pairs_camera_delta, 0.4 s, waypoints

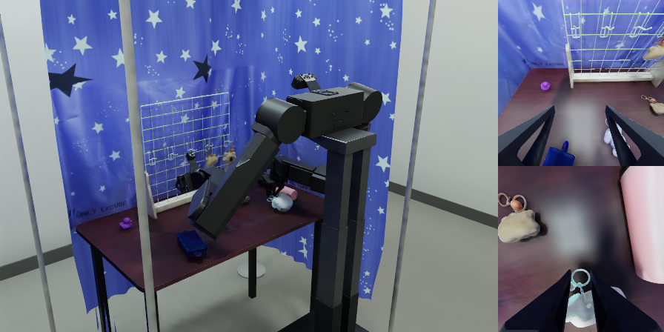R 99 127 2068, -17 85 51, 90 -9 44, 29. L -241 67 1779, -57 20 80, 77 -22 60, 79. Camera 881, 0 -94 -34

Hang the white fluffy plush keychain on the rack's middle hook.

R: position x=+0 y=-81 z=-40 rotation rx=+13.2 ry=-9.3 rz=+7.1 grip=-3 | L: position x=+0 y=+0 z=+0 rotation rx=-0.2 ry=-0.1 rz=-0.4 grip=+1
